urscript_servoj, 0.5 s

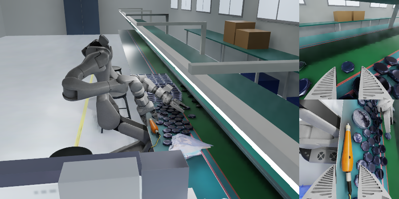R joints -154 -51 57 -148 -4 -12 65, 287 -279 89, 34 34 -88, 92 6 38, 67. L joints 80 34 35 -126 -42 42 23, 562 -25 59, 77 -44 -47, -49 -87 0, 70. Camera 63 -1819 806, 13 93 -34, 99 -14 0
servoj([-2.6935, -0.8890, 0.9965, -2.5916, -0.0695, -0.2111, 1.1372]) # right
rq_move(114) # right
servoj([1.3893, 0.5858, 0.6119, -2.1911, -0.7379, 0.7405, 0.4094]) # left
rq_move(106) # left

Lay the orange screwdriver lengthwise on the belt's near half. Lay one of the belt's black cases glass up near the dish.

servoj([-2.6742, -1.0510, 0.7911, -2.5589, -0.1343, -0.3489, 0.9628]) # right
rq_move(123) # right
servoj([1.2787, 0.4814, 0.7038, -1.9227, -0.6464, 0.6265, 0.3243]) # left
rq_move(107) # left
